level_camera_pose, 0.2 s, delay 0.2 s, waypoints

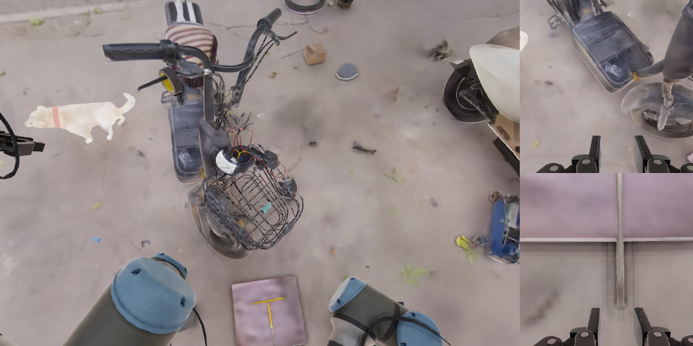R 74 1396 -289, -1 97 23, 99 -2 13, 32. L -532 524 328, 18 89 42, 92 0 -39, 32. Camera 1467, 0 90 43, 100 0 0
R518849178499597523599498513032 L367631332518589542592500461032

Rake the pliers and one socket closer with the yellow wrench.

R520851174496596528599500514032 L367631332517589542592500461031
